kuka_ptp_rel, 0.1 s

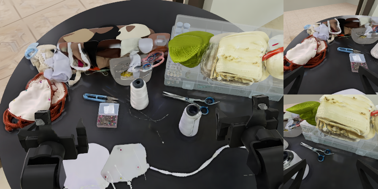R joints 3 6 -2 -113 -9 3 44, 436 -220 121, 92 7 -39, 8 -100 -1, 93. L joints -2 -5 0 112 6 0 -44, 439 213 113, 91 -4 -40, -4 -100 1, 99. Camera 105 42 757, 53 -4 -85, -8 -100 0

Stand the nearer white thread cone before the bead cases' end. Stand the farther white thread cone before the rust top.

R: PTP_REL {A1 0.59, A2 0.99, A3 1.21, A4 0.03, A5 -1.49, A6 1.99, A7 -0.23}
R: GRIP(90.4)
L: PTP_REL {A1 1.79, A2 0.82, A3 -2.12, A4 -2.10, A5 -0.53, A6 -1.14, A7 0.11}
L: GRIP(92.5)
